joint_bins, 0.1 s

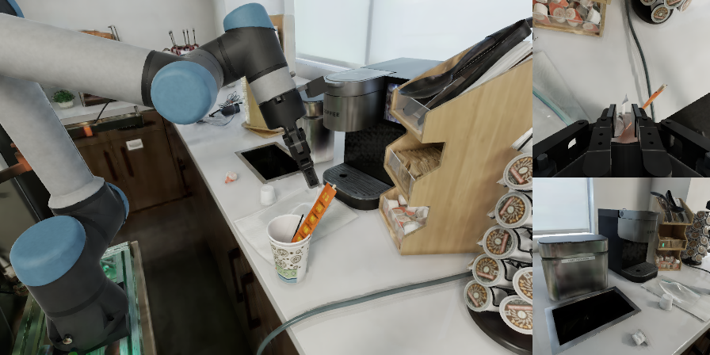R joints -204 -98 117 -128 -105 -4, 469 -137 217, 18 -37 -91, -42 -87 27, 19. Camera 211 -548 497, 33 80 -50, 90 -43 -9

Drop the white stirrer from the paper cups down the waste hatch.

127 129 129 125 128 127 56
